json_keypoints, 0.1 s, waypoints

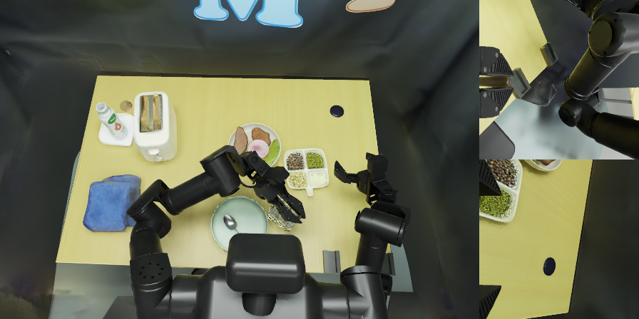R 481 -329 132, 78 24 -58, 29 -96 1, 108. L 246 -134 193, -52 -68 -52, -80 60 1, 14. Camera 14 31 1256, 37 2 -93, 3 -100 -1
{"right": {"points": [387.3, -357.1, 201.5, 462.3, -267.5, 132.0, 499.9, -389.6, 132.7]}, "left": {"points": [308.7, -52.4, 255.7, 232.8, -123.3, 193.2, 260.1, -144.0, 192.9]}}

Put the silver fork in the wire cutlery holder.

{"left": {"points": [308.9, -52.3, 260.1, 217.2, -111.1, 197.8, 276.0, -155.8, 197.1]}}
